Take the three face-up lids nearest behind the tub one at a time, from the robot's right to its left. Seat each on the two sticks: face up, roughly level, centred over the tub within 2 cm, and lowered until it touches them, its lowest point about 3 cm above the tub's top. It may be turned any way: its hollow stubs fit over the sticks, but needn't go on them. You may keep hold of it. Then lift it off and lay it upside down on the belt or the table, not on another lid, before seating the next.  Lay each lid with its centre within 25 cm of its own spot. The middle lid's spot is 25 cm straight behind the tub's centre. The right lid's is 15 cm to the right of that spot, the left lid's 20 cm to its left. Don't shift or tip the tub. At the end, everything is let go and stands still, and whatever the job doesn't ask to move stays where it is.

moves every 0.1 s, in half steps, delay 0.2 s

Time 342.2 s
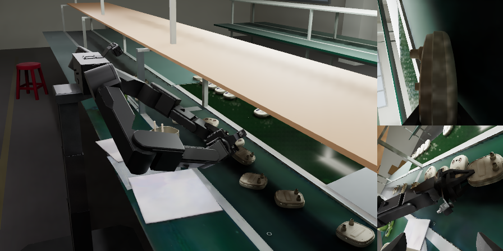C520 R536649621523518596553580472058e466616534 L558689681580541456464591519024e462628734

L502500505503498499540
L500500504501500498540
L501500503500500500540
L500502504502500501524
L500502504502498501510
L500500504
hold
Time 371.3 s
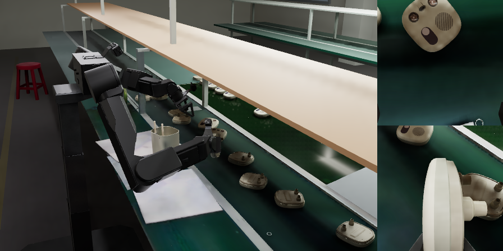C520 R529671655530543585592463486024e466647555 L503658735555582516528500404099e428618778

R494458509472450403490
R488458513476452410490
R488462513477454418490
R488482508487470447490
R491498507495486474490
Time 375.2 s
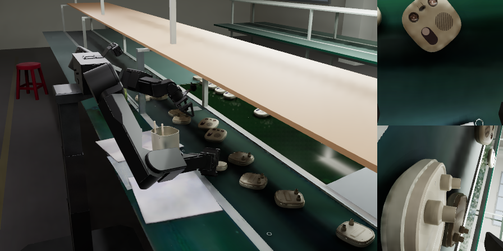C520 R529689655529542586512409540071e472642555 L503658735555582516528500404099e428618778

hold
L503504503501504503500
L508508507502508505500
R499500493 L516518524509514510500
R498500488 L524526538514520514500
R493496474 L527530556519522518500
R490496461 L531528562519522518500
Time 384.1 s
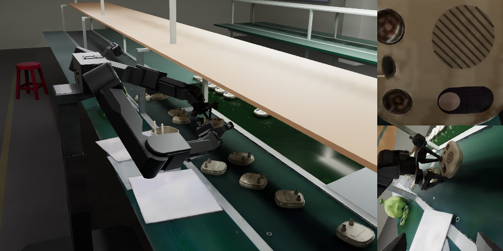C520 R523651651508516598552584482058e474625543 L522673732537593509463523410099e442611771

R445494525508498512500 L472454431488498487500
R437490529510496513500 L469460427489500489500
R445490534509496510500 L470460423487502488500
R455492538507498509500 L473458418486502488500
R459492542507496509500 L473458412484504487500
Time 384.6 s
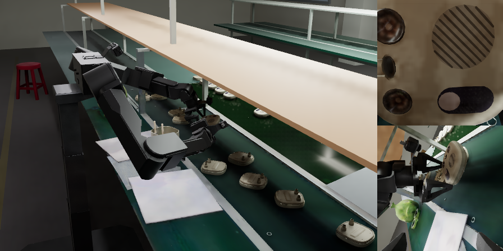C520 R516648655510511599545588486058e474627544 L515665719545589504472519406099e441615770

R463496543506494507500 L472460403483504489500
R477502542503496503500e499540525 L471462406483502489500
R482504540e500540526 L471462411483504489500
R483496532504496500500 L473466418483506489500e522502478
R484500519 L477470433484504491500e522496483
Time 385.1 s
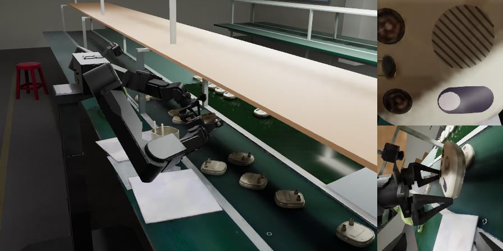C520 R513648663510509599541590488058e474631547 L510660704550586497476511403099e443619767

R487500512 L476476441491506496500
R486500514 L484472448491506494500
R486502514 L486474454491506494500
R487500512 L488478465494504493500
R487500510e491518507 L489480468495506496500
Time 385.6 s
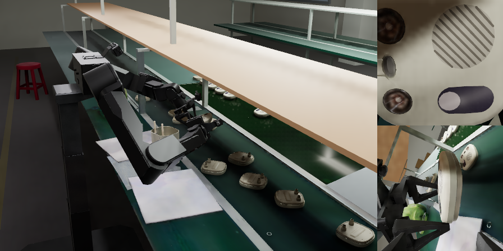C520 R513648665509508599541591489058e474634549 L506657694554584491479503402099e446620763

R488498508e491518507 L487482467495506496500e516486491
R490494509 L487482467493504495500e516484491
R486506503 L487482467495506496500
R491506501 L492474467495506496500
R494504500 L495476474495506496500
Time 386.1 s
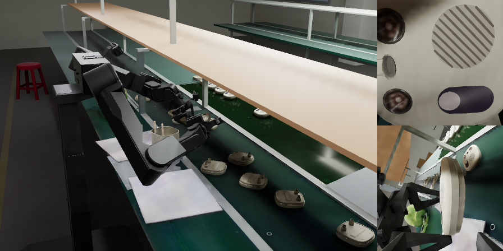C520 R512647666508507599542590490058e474636550 L505657691555583490480502402099e448620762

R496502500 L497478480497508497500
L497482486497506497500
L496482488
L498482488
L498482488
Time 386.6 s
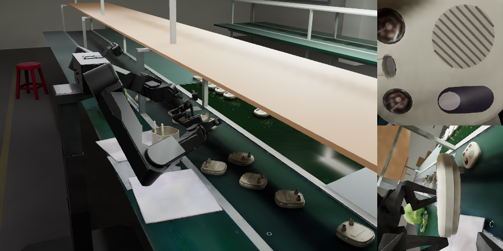C520 R511648666508508599541590489058e473636550 L504656689555583488478501402099e448620761

L499484491
L500486494
L500492496
L501498496
hold
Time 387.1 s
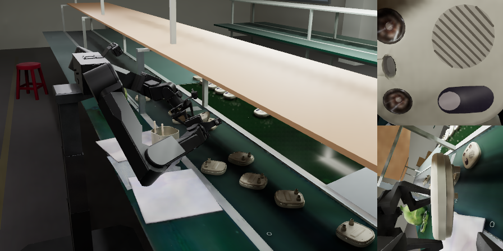C520 R511648666508508599542590489058e473636550 L504654688556582487477500403099e449620761

hold
hold
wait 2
R500500517500498500500 L500500500500498500490
R500502532500496500500
R501500550503494499500
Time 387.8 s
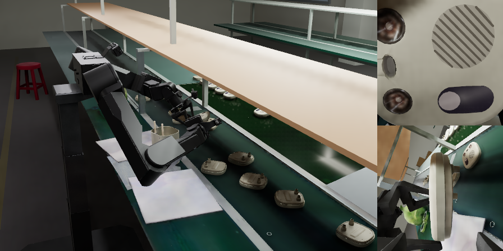C520 R511648667508509599541590489058e474637551 L504654688556582486477500403099e449620761

R508500555501494498500
R514508546
R512510539 Le504488501
R511512526 Le504486501
R510508517
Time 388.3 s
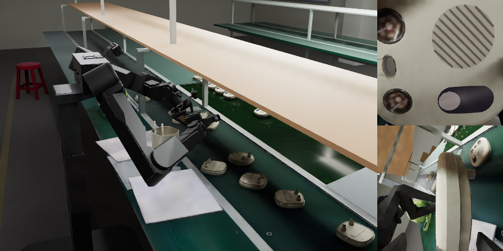C520 R510648678503507600542590492058e477642559 L504654687556581486478499403099e449619761

R510508506498502499460
R513506501496502499460 L496504500
R511508500497500501460 L496504500
R508500501500500500476e500504504 L499504502
R508500501498500499477e500504504 L499504502
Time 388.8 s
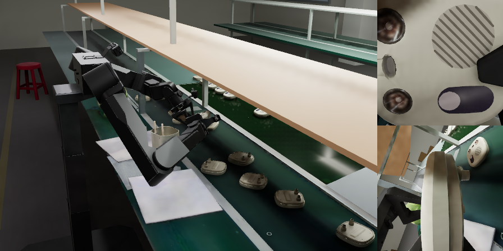C520 R510649680503508600542590491024e478643561 L504653687557581486477500403099e450618761

R506500502500500500477 L499504502
R504500501 L499504504
R504500501 L499504502501500503514
R504502501 L497504501
hold
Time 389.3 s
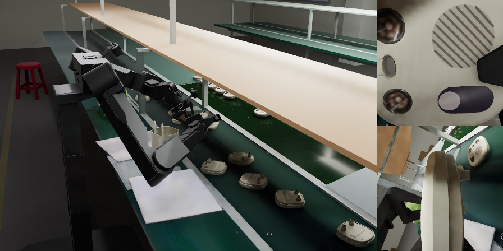C520 R511649681503508600542590491024e478644562 L504653688557581487478499402099e450618761

hold
R503498499
hold
L493494501
L485490505
L468474511
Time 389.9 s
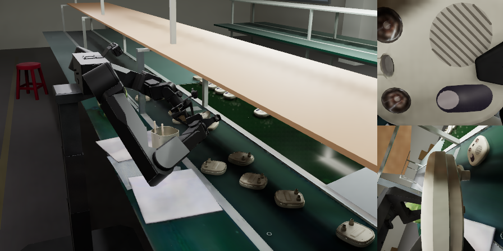C520 R511649681503508600542590491024e478644562 L503654687556582487477500403101e449617762

L453460520
L461464549501492496500
L476474570500486494500
L488488558501488496500
L494494562501486498500e463482539
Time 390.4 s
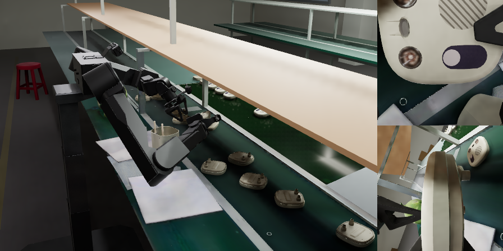C520 R511649681503508600542590491024e478644562 L496649694555582489480500402101e446613766

L501494567499484497500e459484537
L501494584501480498500
L502496587499480497500
L503500579499480497500
L500508582498478499500
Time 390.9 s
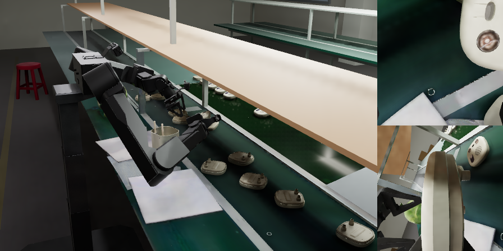C520 R511649681503508600542590491024e478644562 L495648709557582496492501400101e436611775

R496496499499498502490 L500518582499478502500
R494494498499496504490 L503520590499476502500
R491490496500494504490 L504520592500476500500
R484480491500488506490 L503522594500476500500
R477470488499482508490 L500526592501476503500
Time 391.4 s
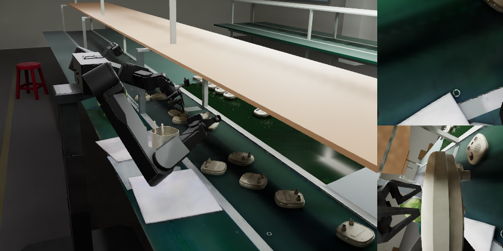C520 R510650681501509600539592491024e478644562 L496650726559581503505500400101e425611782

R477464487499482508490 L501524593501476503500
R472462489501480509490e500496496 L501526593500476500500
R468462487500476511490e496504499 L500530597500474500500e448520511
R472460489504480512490 L496532591501476503500
R461462491500476515490 L497526577501480503500
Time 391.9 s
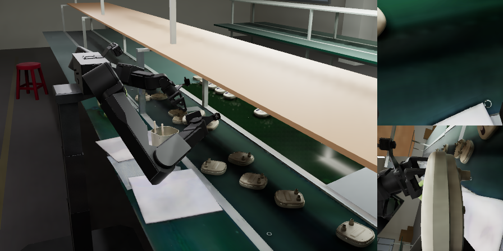C520 R505644677483511598530595495024e479641560 L496654743558581510518499402101e415612786

R454460486499470519490 L501516567502482501500
R446456478500468517490e492512503 L498510547502488501500
R440468472498468516490e480522501 L494512530501492503500
R431474474503474519490 L496508522501494503500
R418488478501474518490 L496508520500494500500
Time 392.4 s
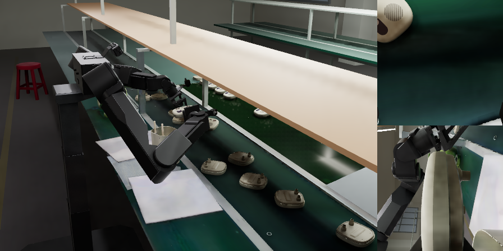C520 R493636671456507590512599498024e477642560 L496657752556581515525500403101e410614787

R437488481504480512490 L496508522500492500500
R446494485504484510490 L494508521501492503500
R452502485503484510490e463538511 L496504516
R461502489501488507490e464540514 L501500509
R476514501503494503490 L500498504
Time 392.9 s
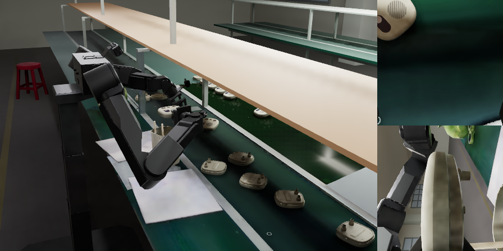C520 R481636666443503582502600498024e470649560 L496658753555582516528500404101e409614787

R487516501 L500500504
R491524501e470532516
R493520501e470534522
R498512506503502508490
R501514503
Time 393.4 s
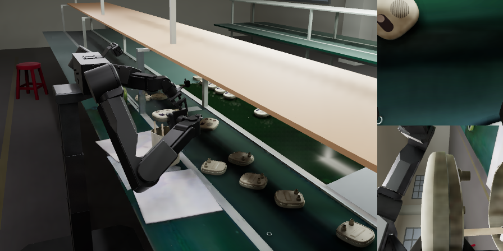C520 R477640665440501580501600499024e464655562 L496659754555582516528500404101e409614787

R502520501
R499520502e482518512
R497518503e481518514
R499514504
R499514502
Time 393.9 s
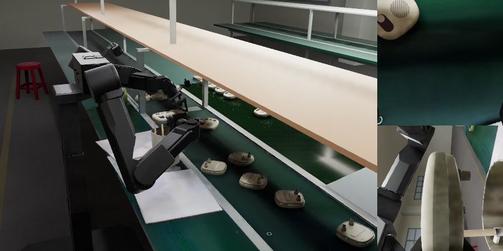C520 R477642665440501580501600500024e461658564 L496659754555582516528500404101e409614787

R501514503
R501514503
R501514503
R501512503
R499512502
R500512500
R500510500
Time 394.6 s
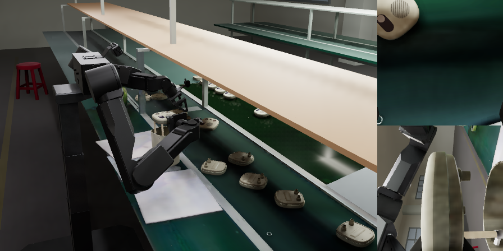C520 R477642665440500580501600501024e460659565 L496659754555582516528500404101e409614787

R500506500
hold
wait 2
R500492500
R500484500
R500456500
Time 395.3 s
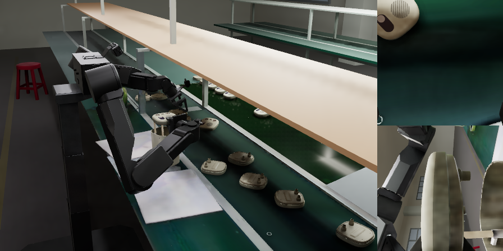C520 R477644665440500580500600499024e460659565 L496659754555582516528500404101e409614787

R498430499
R505418509506498485490
R514420514507500477490e538498535
R531446530507504473490e539504548
R539460548513508468490
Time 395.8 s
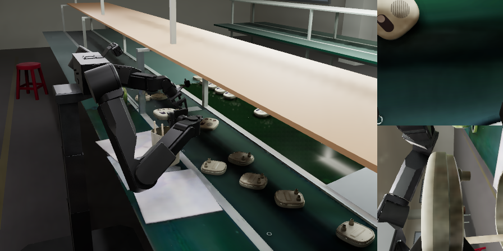C520 R480636667442504581500600494024e464659568 L496659754555582516528500404101e409614787

R529472542508504475490
R534486539504504478490
R542492547504508474490
R539488548504506478490
R535494546504504478490
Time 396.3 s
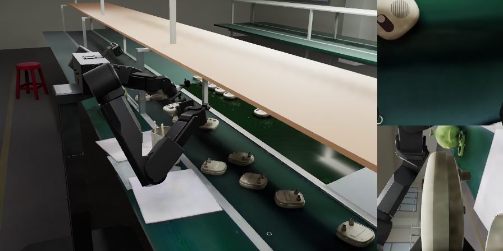C520 R491635677452514586522598496024e472658576 L496659754555582516528500404101e409614787

R541508549503504475490e543474522
R536508545502502479490e543472517
R536520538497502480490
R541526538500504478490
R537530541499502482490
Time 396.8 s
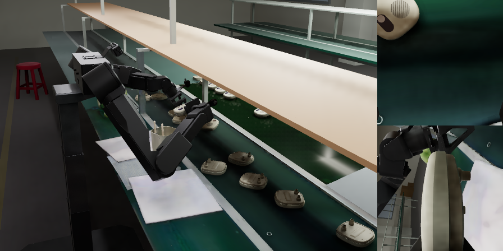C520 R501639687460522589540592495024e480655583 L496659754555582516528500404101e409614787

R535526546499502482490e528486533
R540524546500502478490e530484532
R539526542499502480490
R538528545500502483490
R537528547499502480490
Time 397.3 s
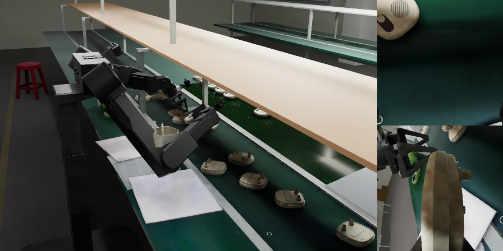C520 R511652696468532589554584489024e484654589 L496659754555582516528500404101e409614787

R540524546499504480490
R540522544499502480490
R542526547499502480490
R537520543500502483490
R527510535501502487490
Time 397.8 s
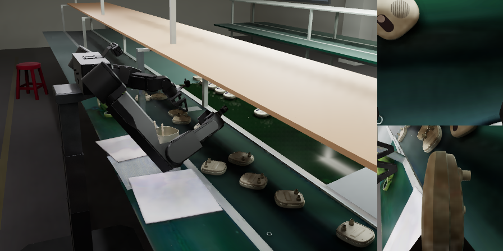C520 R521664705478540589567573484024e487653598 L496659754555582516528500404101e409614787

R523502529503502488490
R513488520510484459490
R505478515517466429490
R508476507519460415490
R514478501519460411490
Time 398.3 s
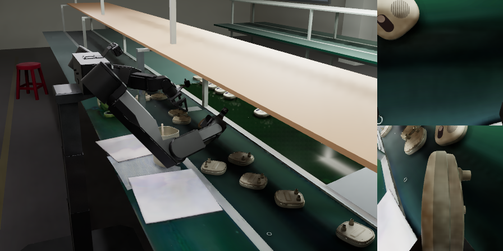C520 R523668711481541589587549496024e491649603 L496659754555582516528500404101e409614787

R516480493519460411490
R516476491521458409490
R510468496523456410490
R504462500522456408490
R491456505523452406490
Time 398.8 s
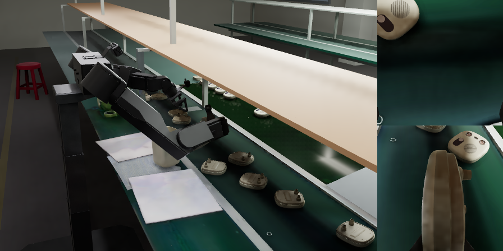C520 R527671711484542589585460534024e499639603 L496659754555582516528500404101e409614787

R483460506521450405490
R481470503518454412490
R482474501517456419490
R487490499512470449490
R492504499505486476490
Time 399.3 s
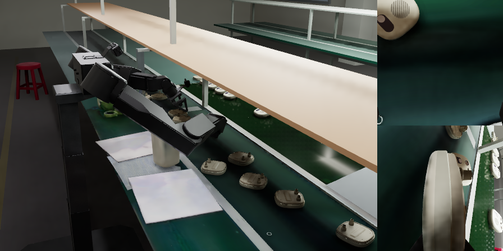C520 R526669711484541590520412544024e503632600 L496659754555582516528500404101e409614787

R497530501506488479490
R500550500505488476490
R500554496500494485490
R490542503500494494490
R492522510504494495490
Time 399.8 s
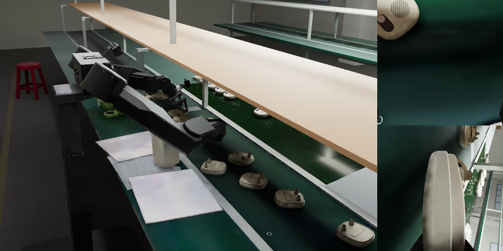C520 R527678710484542589496409542024e503632601 L496659754555582516528500404101e409614787

R496520511504496495490
R497510507
R493512506
R494506509
R494504510
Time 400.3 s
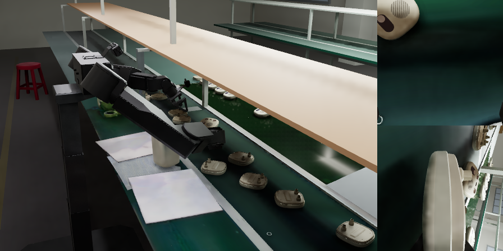C520 R527685710483541590492409540024e501635603 L496659754555582516528500404101e409614787

R492504510
R494502509
R494502509
R494502510
R492496510
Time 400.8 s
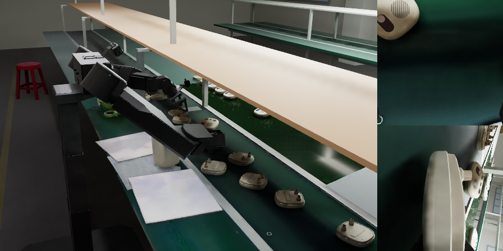C520 R527688710483541590492409540024e501636604 L496659754555582516528500404101e409614787

R492492510
R494488510
R494486510
R494486510
R494486510
R494486510
R495490507
R496492505
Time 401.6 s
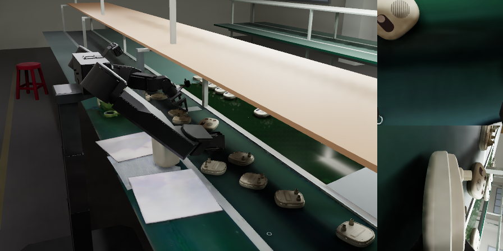C520 R526689710483541589492409541024e500637605 L496659754555582516528500404101e409614787

R496494505
R497494503
R499496504
hold
hold
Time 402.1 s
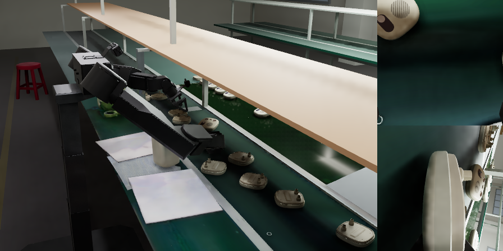C520 R525689711482541589492409540024e500637605 L496659754555582516528500404101e409614787

hold
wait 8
R501500498500500500540
R500498500500500500540
R501500498498500499540
R501502498498500499524
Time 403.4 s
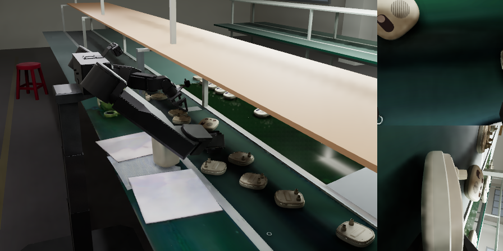C520 R525688711482541590491409540048e500637605 L496659754555582516528500404101e409614787

R499502497500500500510
hold
R499504497
R499504497
R499504497
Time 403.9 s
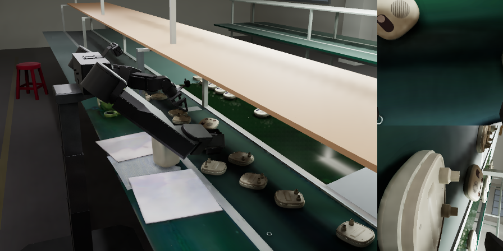C520 R526688711482541590491409540072e501636604 L496659754555582516528500404101e409614787

R499504497
hold
R501502492
R503500486
R506496474
R508494458
R513476451
R511460457
R503430471
R503406482
R512394477504498495528
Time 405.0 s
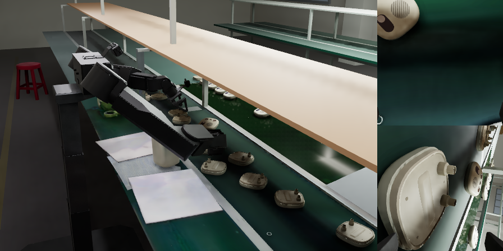C520 R527683702482542589494409541072e502632595 L496659754555582516528500404101e409614787

R514404465503498497528
R523424449501500496517
R528432440
R523448453
R520460467
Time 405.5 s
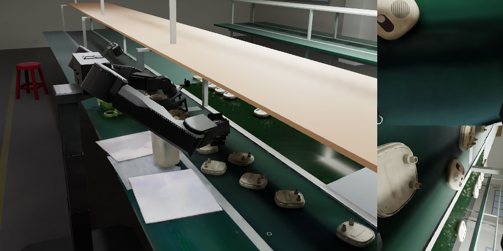C520 R530665693481542589492409541099e504623585 L496659754555582516528500404101e409614787

R507476488
R504484495
R505488498
R506488496
R508488497
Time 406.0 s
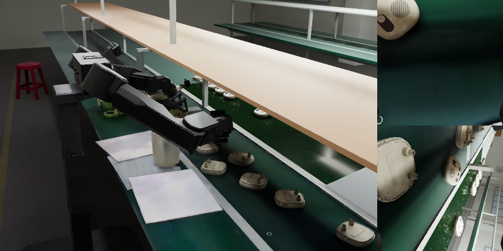C520 R531661689482541589491409541099e504620581 L496659754555582516528500404101e409614787

R508488497
R506490496
R503494497
hold
hold
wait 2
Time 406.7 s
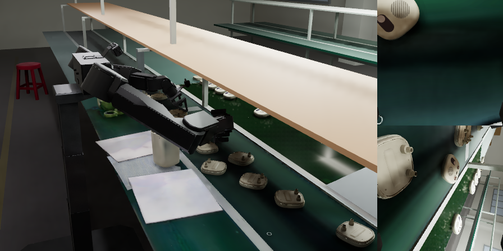C520 R532660689482541589491409540099e504619580 L496659754555582516528500404101e409614787

hold
hold
hold
hold
hold
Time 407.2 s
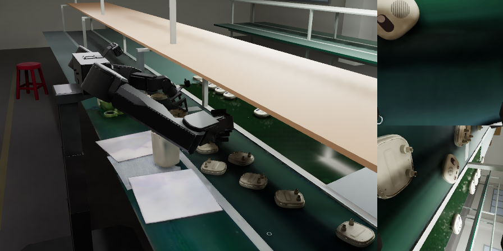C520 R532660689482541589491409540099e504619580 L496659754555582516528500404101e409614787

hold
hold
hold
hold
hold
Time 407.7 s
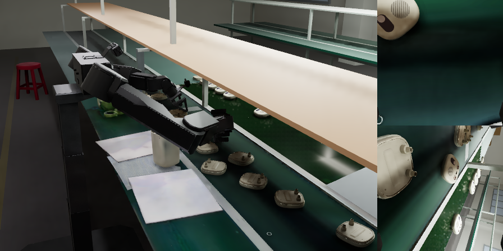C520 R532660689482541589491409540099e504619580 L496659754555582516528500404101e409614787

done
